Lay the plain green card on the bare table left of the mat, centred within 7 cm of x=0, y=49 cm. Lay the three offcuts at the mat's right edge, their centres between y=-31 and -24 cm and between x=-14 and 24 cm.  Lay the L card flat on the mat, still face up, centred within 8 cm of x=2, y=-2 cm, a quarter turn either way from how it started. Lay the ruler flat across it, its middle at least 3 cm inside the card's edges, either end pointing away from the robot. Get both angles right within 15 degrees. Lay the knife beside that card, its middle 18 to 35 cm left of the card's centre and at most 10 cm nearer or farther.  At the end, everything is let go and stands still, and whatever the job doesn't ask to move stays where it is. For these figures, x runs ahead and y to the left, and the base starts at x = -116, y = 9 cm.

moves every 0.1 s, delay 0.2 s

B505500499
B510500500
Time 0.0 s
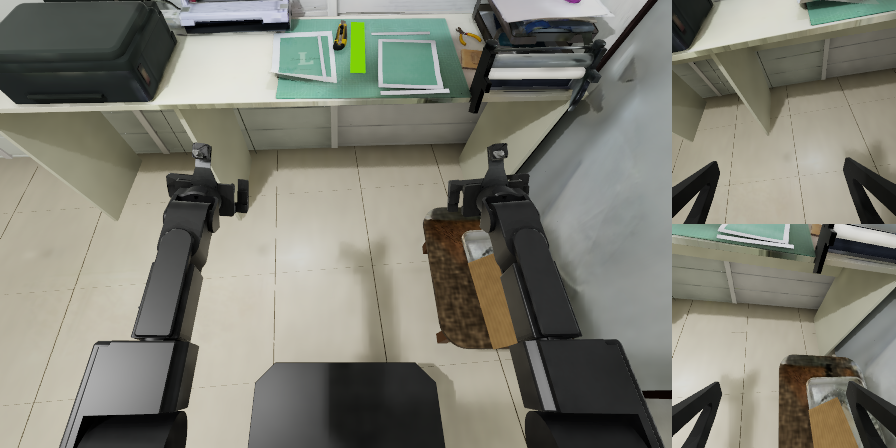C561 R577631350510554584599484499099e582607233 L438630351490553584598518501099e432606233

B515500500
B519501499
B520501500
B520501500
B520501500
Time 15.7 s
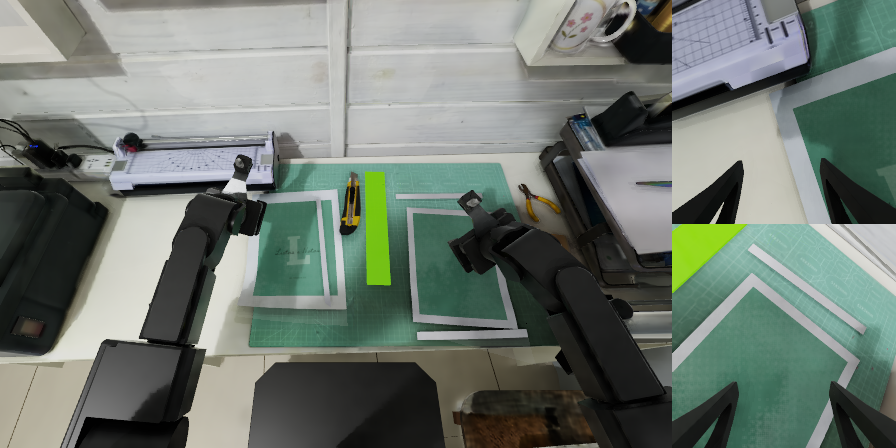C561 R565638316490581558580472554069e601599216 L452639334497584555595520475058e431607232

R480502448487476490487 L538503484484510501482
R480503447486476490491 L538504484484510501488
R480503447485476491487 L535506484484510502481
R479504448485476491491 L533511482482510502488
R484511458487476490487 L527518485482510502485
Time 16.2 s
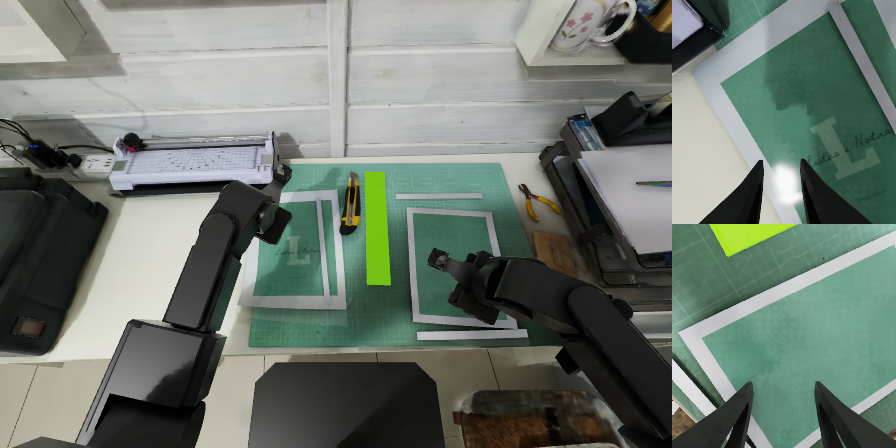C561 R556642289489595528544480587046e610593216 L467641324498596527589514456026e433606240

R485518467486476491491 L517522490482510504492
R494521485489483493492e502498533 L485524497488511513489e460465554
R500526497492489494500e502497533 L484523501491506509495
R506517499495494495500 L503516494493502501500
R506508500497499497500 L506508496497501500500
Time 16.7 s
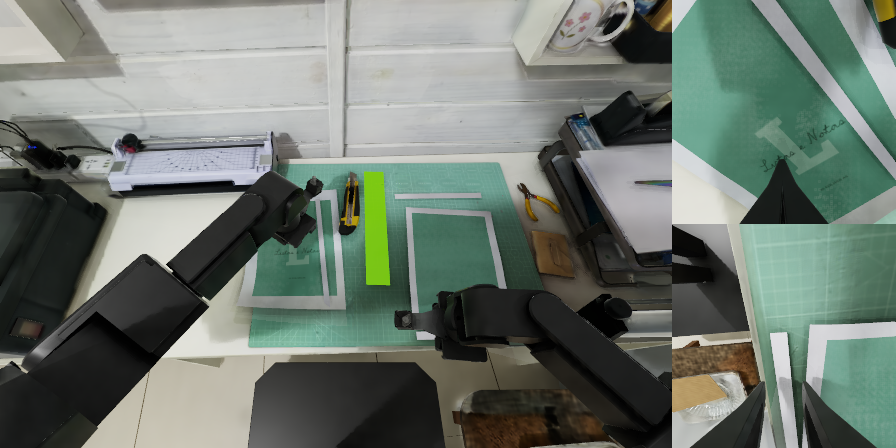C561 R548648271497600503506498600028e611593224 L475648319497600500581503441000e422595261

R504503499 L503502499
R504503500 L502501499
R504503501 L502501499
R504502501 L502501499
R503501501 L502501499
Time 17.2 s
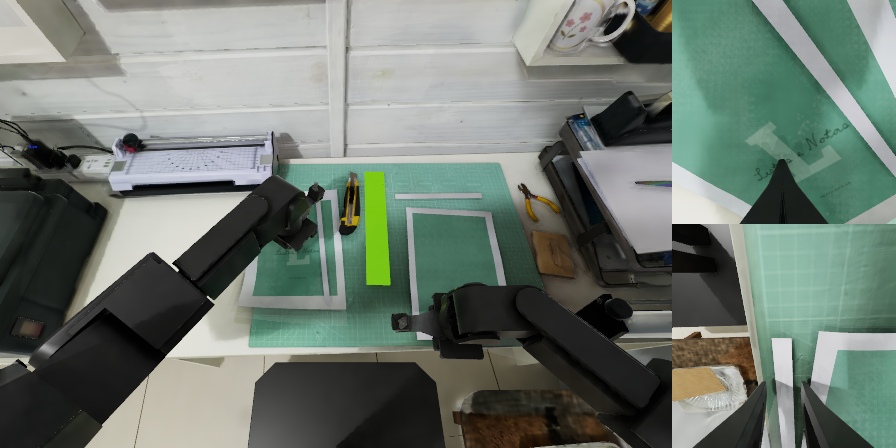C561 R548651271499600499503501600027e611593228 L476651318496600497580501440000e423596261

hold
hold
hold
hold
hold
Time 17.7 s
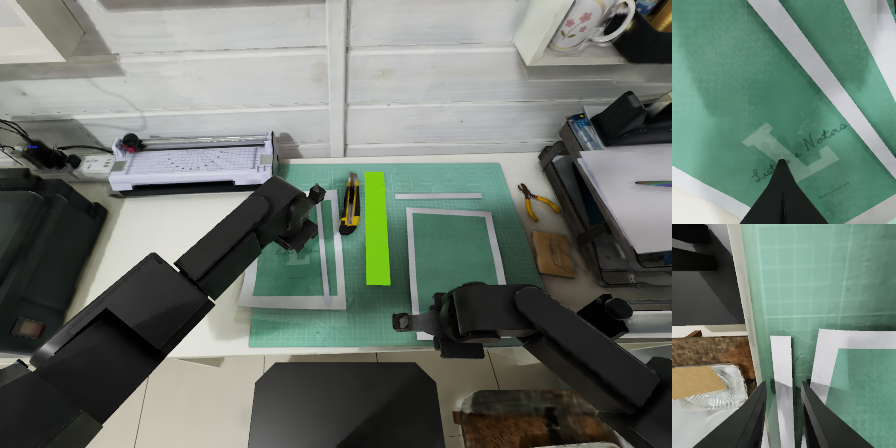C561 R549652271500600499503501600027e611592228 L476651317496600496580501440000e423596261

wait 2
L500503500
L500506500
L499507500
L499508499e494493509
L499508499e493491511
L493508500500501503500
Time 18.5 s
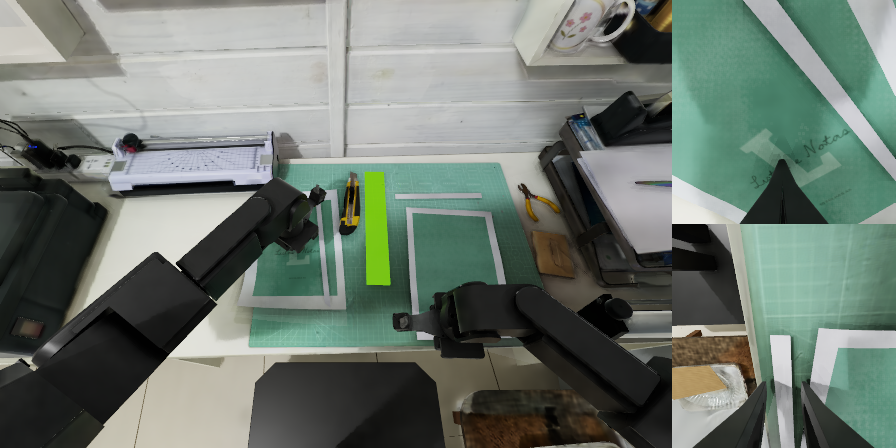C561 R549652271500600499503501600027e611592228 L478653317498600496580499440000e424596262

L487510500500499503500
L500500500500500500500
L500500500
hold
L496502499
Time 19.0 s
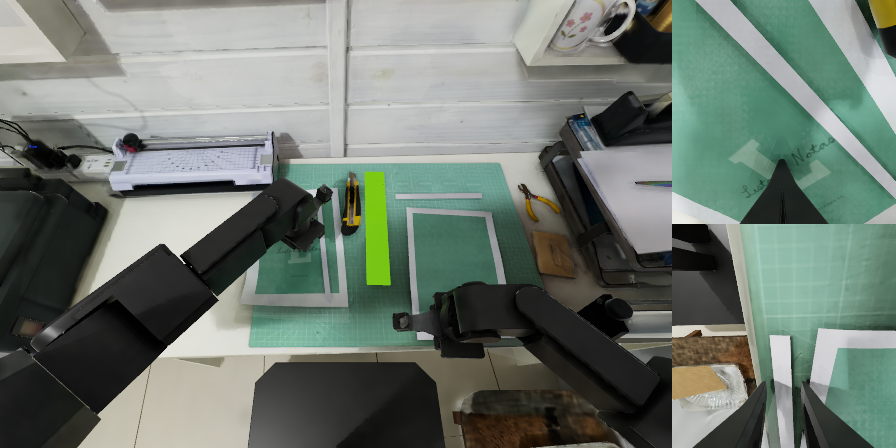C561 R549652272500600499503501600027e611592229 L480653319499600498579499438000e424594265

R500503499501499500500 L496502499
R500505499501497500500 L496502499
R501508499 L496502499
R501509500e504496508 L496502499
R501507501e504496509 L497502499
R500500500500500500500 L498501499
R500500500500500500500
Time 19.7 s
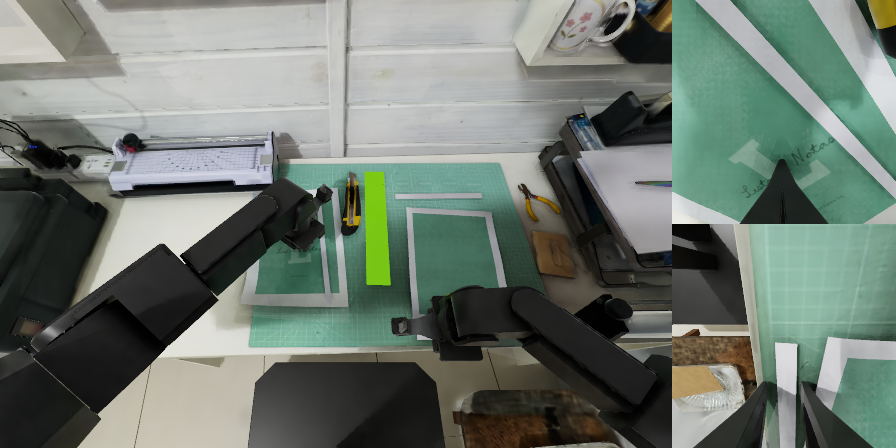C561 R549654271499600499500501600026e612592230 L480653319499600497579499438000e424594265

R500500500
hold
R501501500500500500483
R501502500500500500483
R501502501501500499493
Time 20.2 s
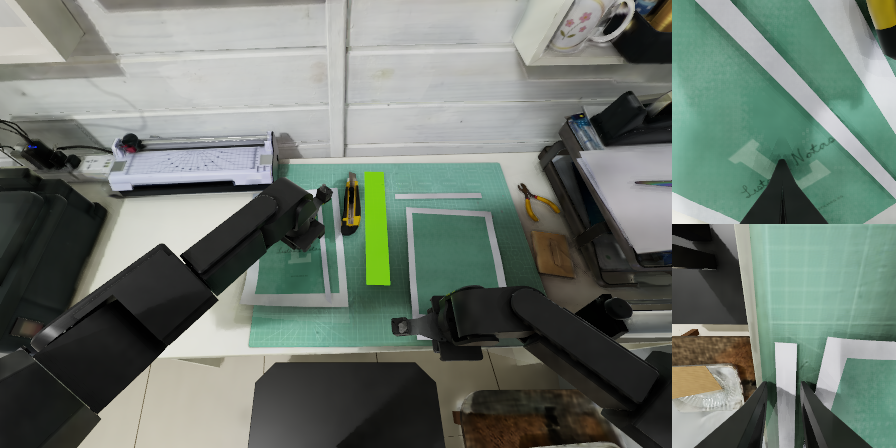C561 R548654271499600499500501600026e613591231 L480653319499600497579499438000e424594265

hold
hold
hold
R500490500500500500506 L500502499
R501478501 L500504496
R504469517501511501500 L499503491
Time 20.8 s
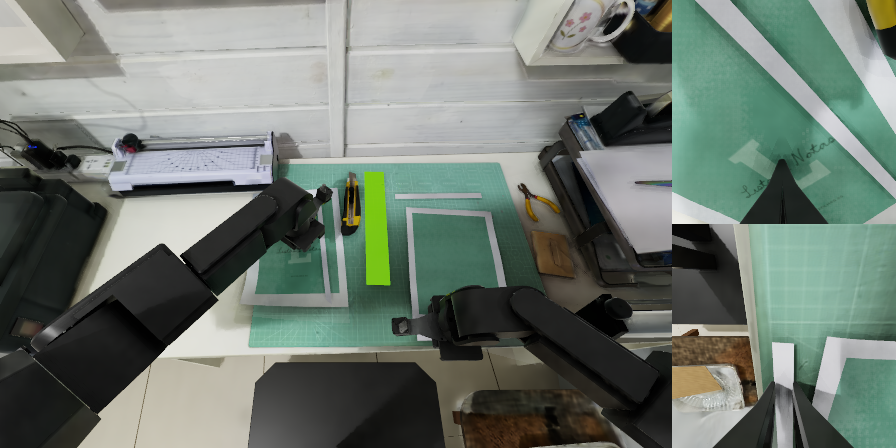C561 R549654271500600499500501600013e613591231 L480653319499600497579499438000e423594265

R506464534504522502500e511488514 L498503486e489496498
R514475554505527502500e510486524 L497503479e485495495
R524486562504525499500 L494503475
R527497563501527499500 L495503472
R529502564500529500500e499492529 L497504467
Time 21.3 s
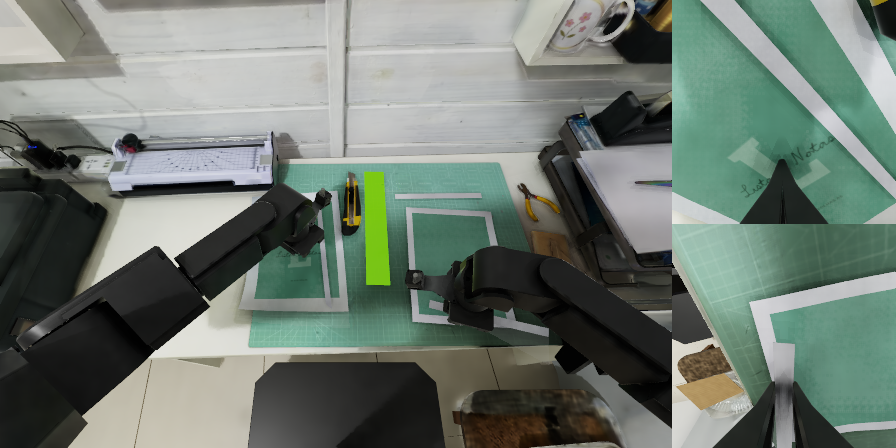C561 R555643284500600499530501595013e617586237 L479653315500600498579499439000e420592265

R529501561501529501500e500489531 L496503465e483497487
R536501557500527499500 L496504463e481495489
R543503549499528499500 L493503462499503501500
R547503550500530500500 L495503461
R547501547500530501500e502485524 L497504459
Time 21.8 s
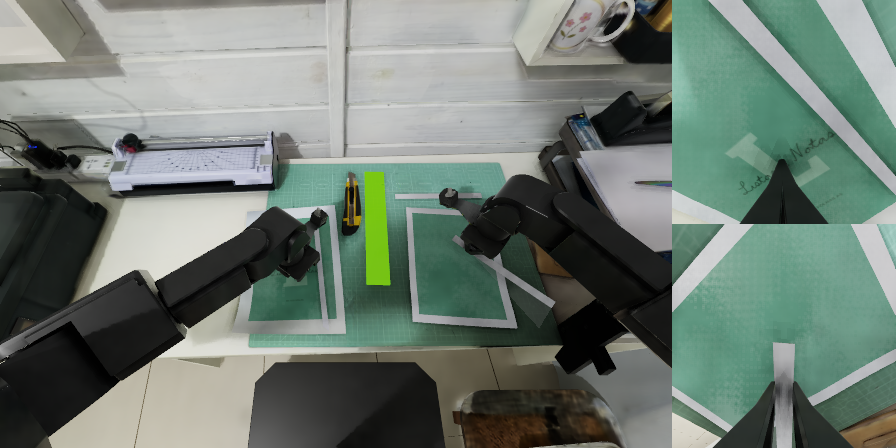C561 R569642311500600500568500573013e617582249 L478653305499600499580500439000e415592260

R548502543500530502500e502483527 L497504459e485497486
R555502539499527498500 L496504460e485495489
R560504535498529499500 L494504459498503501500
R539517525499526500500 L495504462
R516530514500522501500 L496504461
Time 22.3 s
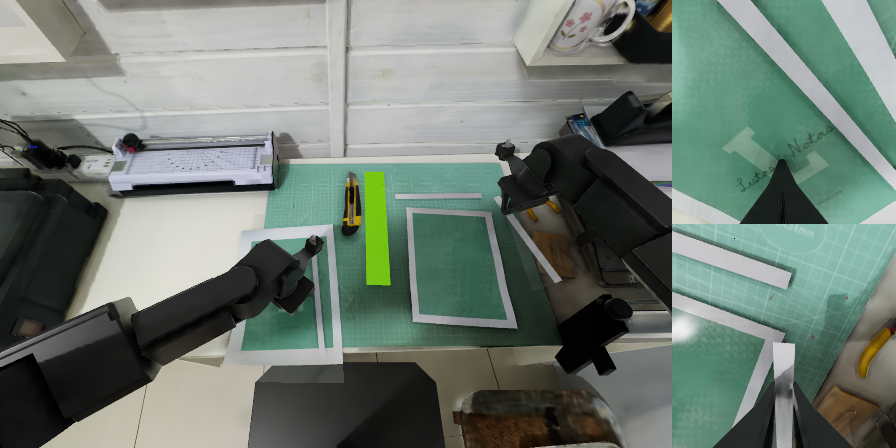C561 R594642334500600500595499530013e617576260 L476653290500600500579500439000e408591254

R493534502498510502500 L495504465e490496491
R490528497497503502500e488505509 L496504468e490495495
R497514497e497499505 L495504472497502501500
R497505499 L496504476
R498499503 L496504478
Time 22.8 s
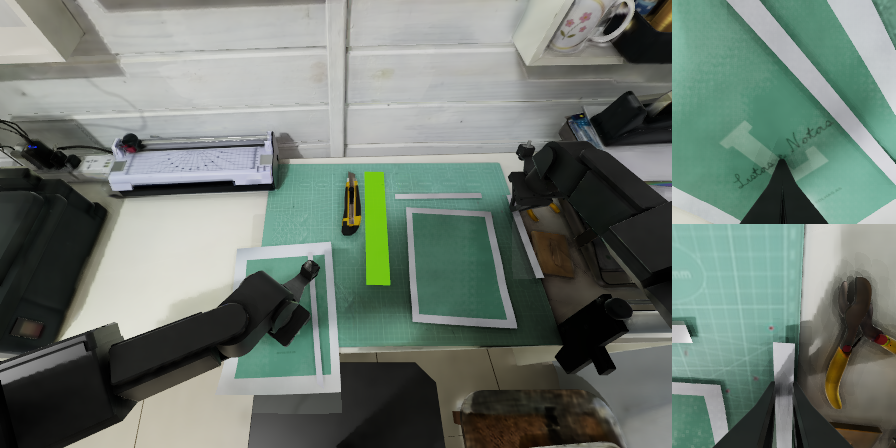C561 R605652341500600500600500500013e612576267 L474653278500600500579500439000e404590249

R498499502 L497504481e495496501
R498500501 L497504486e496496504
R498500501 L497504489497502501500
R498500501 L497504492
R498500501 L496504492
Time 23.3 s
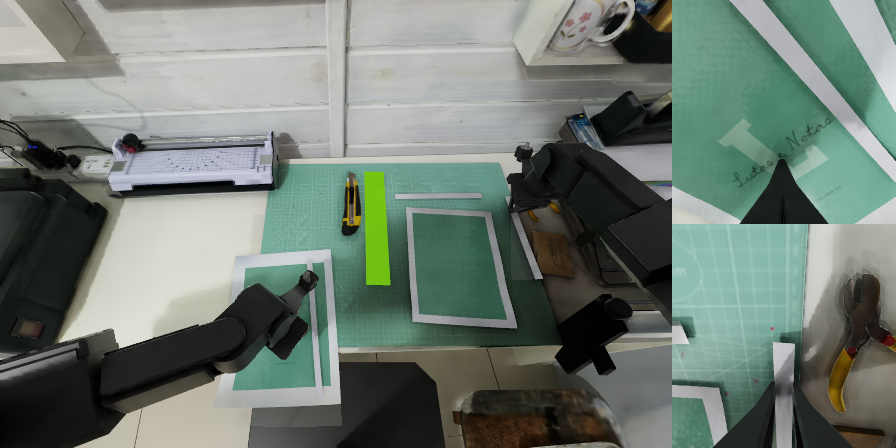C561 R605653341500600499600500500013e612576268 L474653273500600500579500439000e403589249

L496504492
R498500501 L496504493
L496504492
L496504493
R499500500500499500514 L496504496
R500500500500500500510 L496504498
R499489499500500500505 L496504504
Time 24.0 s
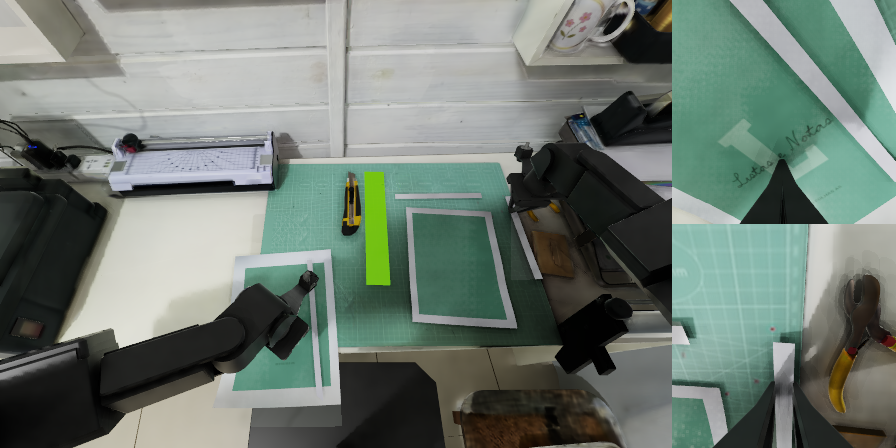C561 R605653341500600500600500500015e612576267 L474653273500600499579499439000e403589249

R497478498 L496504509
R481473490 L496504515e501493518
R467475480503498500500 L495504520e501492521
R447489465502496501490 L493505520502500503500
R439496460502495501490e503511478 L494504514
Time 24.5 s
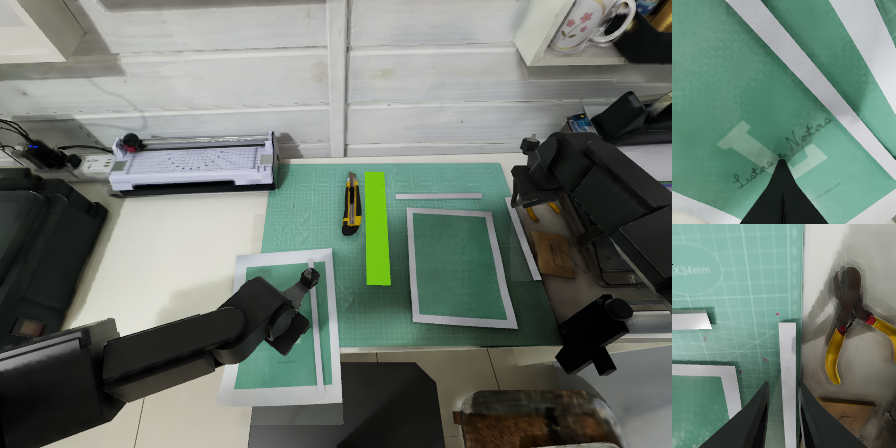C561 R602645339501600498600499496023e614576265 L474653275501600496578497438000e403588252

R436497460502495501492e501509484 L497492506
R436496458501494500500 L496479504
R443503460501495501500 L503462509e494483521
R442509463501495503500 L509448515504501497500e494478529
R458516475500496502492e490509500 L523456535510497495514
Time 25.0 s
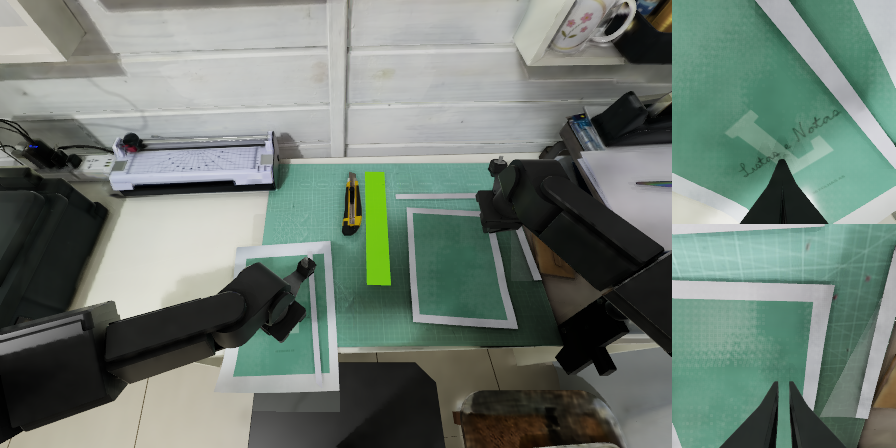C561 R578643321502600500600498496008e614581256 L472650278496600494580499440000e403585257

R477520486500496502492e496501505 L533472548514490493512
R496512495 L542487557514487493522
R505502501 L544492568516486493513e542506534
R505499501 L539495572516484494520e543502535
R504500501e506491507 L535496570514486497513
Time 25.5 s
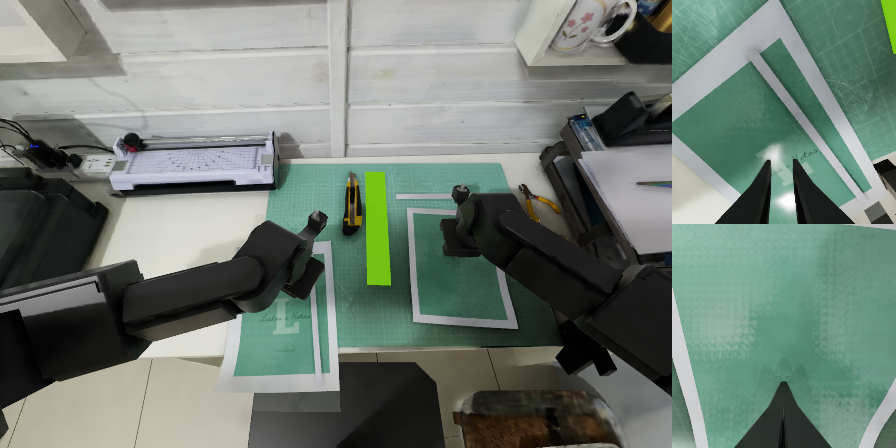C561 R563650312499600500600501501000e610586255 L484637297503599511588503452020e411583269

R504500501e507489509 L537500565513485496519
R506499501 L538498567514484495513
L532503564514484495519
R499501498 L527510558514484496513
Re504491509 L513521532509486497512
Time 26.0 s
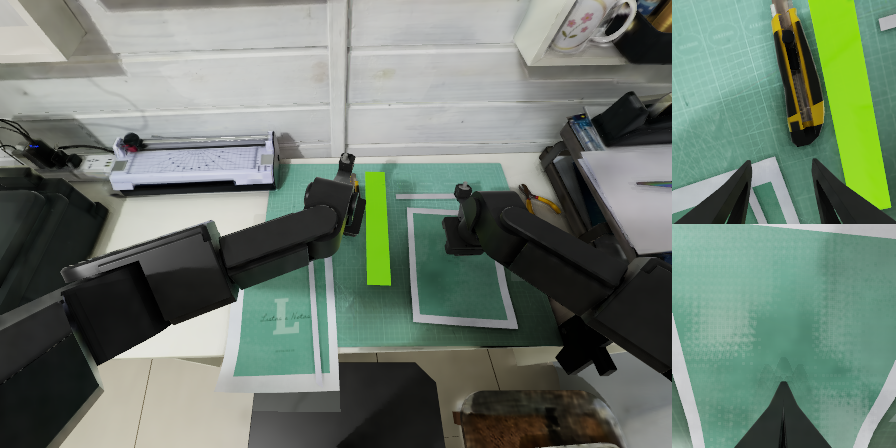C561 R564650313500600500600500501000e612583257 L503637330506592538597504477051e433587280

Re505490510 L504528510504490498506
R502498500 L499522497500495499500
R500498502 L496510497498497500500
R498498501 L500497502
R498498501 L502494504
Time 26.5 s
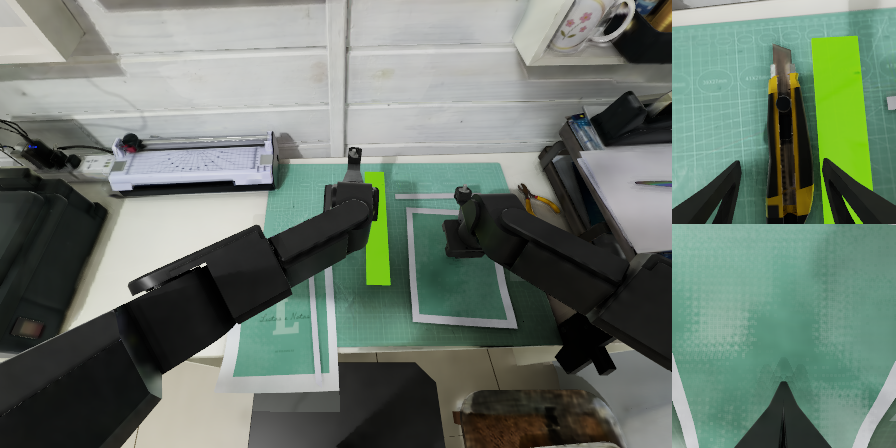C561 R565651312501600499600499501000e613581259 L508646341501587550600503493065e447592278

R499499501 L502494504
L501494505
L502495503
L502496502
L502497501
